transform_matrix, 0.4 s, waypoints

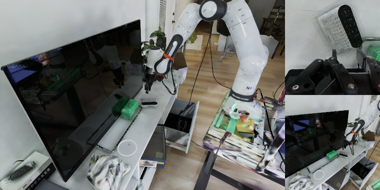R 591 81 636, 12 4 -99, -22 98 1, 43. Camera 12 960 1301, 49 -67 -56, -81 -58 0
matrix: -0.969 -0.215 0.119 0.591 -0.212 0.976 0.039 0.081 -0.125 0.012 -0.992 0.636; gripper: 0.043

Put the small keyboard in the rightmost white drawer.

matrix: -0.923 -0.272 0.272 0.651 -0.260 0.962 0.080 0.100 -0.284 0.003 -0.959 0.593
